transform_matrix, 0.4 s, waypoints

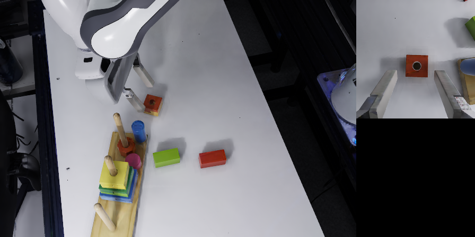R 537 -126 56, -36 18 -91, 48 88 -2, 60. Camera 575 371 815, -12 -47 -87, -97 24 0
matrix: -0.801 0.475 -0.364 0.537 0.440 0.880 0.180 -0.126 0.406 -0.016 -0.914 0.056; gripper: 0.060

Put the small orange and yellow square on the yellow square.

matrix: -0.800 0.493 -0.342 0.527 0.452 0.870 0.197 -0.118 0.395 0.003 -0.919 0.018; gripper: 0.061
